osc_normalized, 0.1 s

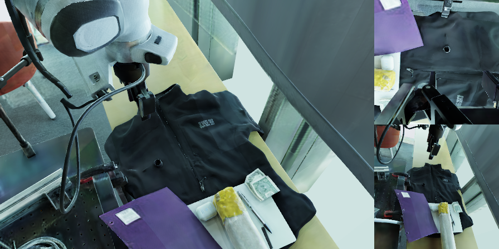R 453 156 314, -3 -2 -100, -14 99 -1, 64. Camera 388 -301 862, 22 55 -81, 93 -37 0

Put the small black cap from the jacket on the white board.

[0.007, 0.002, -0.070, 0.004, -0.001, -0.013, -0.34]
